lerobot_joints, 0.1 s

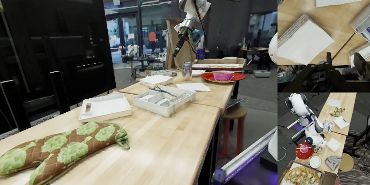R joints -28 22 7 -90 31 96 -79, 615 -102 192, 0 60 -80, -76 52 39, 45. Camera -75 581 276, 82 -47 -32, -52 -85 -9
{"j1.pos": -28.2, "j2.pos": 21.9, "j3.pos": 6.8, "j4.pos": -89.6, "j5.pos": 31.2, "j6.pos": 96.0, "j7.pos": -78.9, "grip.pos": 51}

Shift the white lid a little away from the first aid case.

{"j1.pos": -19.6, "j2.pos": 14.9, "j3.pos": 8.1, "j4.pos": -100.0, "j5.pos": 26.1, "j6.pos": 102.4, "j7.pos": -57.9, "grip.pos": 36}
